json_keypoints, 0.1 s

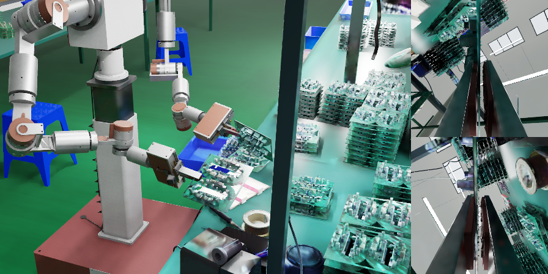R 548 -433 153, 98 -17 -5, 3 42 -91, 4. L 554 -48 139, 94 -33 -7, 31 78 55, 4. Base. Camera 1070 -1701 918, -33 85 -42, 93 36 0
{"right": {"points": [429.6, -412.0, 159.1, 547.2, -437.8, 164.0, 548.0, -427.9, 142.7]}, "left": {"points": [440.5, -8.6, 147.5, 557.2, -38.8, 145.7, 549.9, -57.1, 132.8]}, "base": [0.0, 0.0, 0.000]}

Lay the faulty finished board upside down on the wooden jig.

{"right": {"points": [428.8, -411.7, 158.3, 546.5, -436.8, 161.3, 547.1, -428.3, 143.2]}, "left": {"points": [431.1, -31.8, 134.6, 543.9, -73.8, 134.5, 537.8, -85.5, 119.5]}, "base": [-0.1, -0.1, 0.000]}
